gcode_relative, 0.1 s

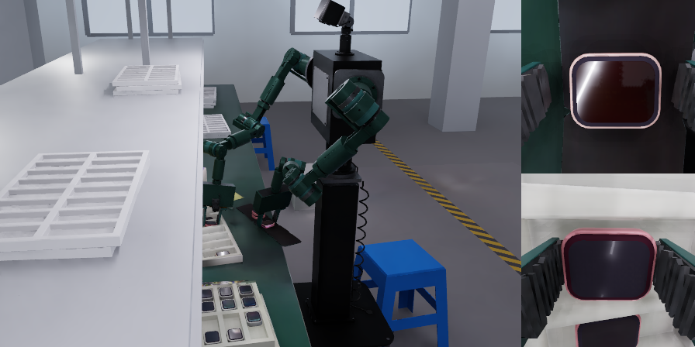R 442 -87 33, 17 13 -98, 97 17 19, 50. L 212 -93 26, 15 -30 -94, -89 -45 0, 69. Camera 435 1775 920, -10 -93 -34, -99 10 0

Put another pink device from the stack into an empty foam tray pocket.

T1 G91 G1 X0.0 Y0.0 Z0.0 A0.0 B0.0 C0.0 S38.7
T2 G91 G1 X1.1 Y0.3 Z-0.1 A0.0 B0.0 C0.0 S70.0
